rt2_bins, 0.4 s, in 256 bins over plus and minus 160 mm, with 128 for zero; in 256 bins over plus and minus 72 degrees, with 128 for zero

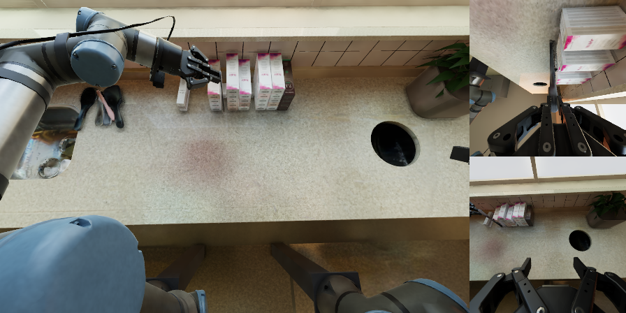R 374 -370 439, 52 1 -86, -1 -100 -2, 88. L 680 80 256, 1 -85 -52, 100 -1 2, 17. Camera 289 40 728, 28 -2 -96, -2 -100 1

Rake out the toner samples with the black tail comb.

0 128 128 128 128 128 128 0 147 128 126 128 115 128 254
